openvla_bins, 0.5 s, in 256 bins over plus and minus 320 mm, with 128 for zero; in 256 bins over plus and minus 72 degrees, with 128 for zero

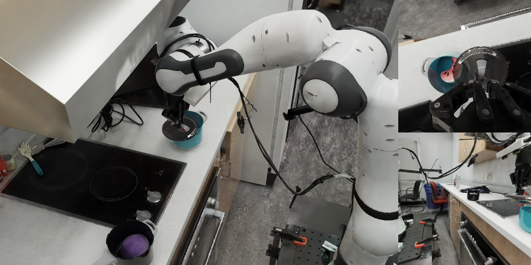R -61 -29 1307, 2 73 69, -52 59 -61, 12. Camera 1176, 0 -75 -66

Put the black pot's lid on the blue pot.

130 123 136 128 128 128 0
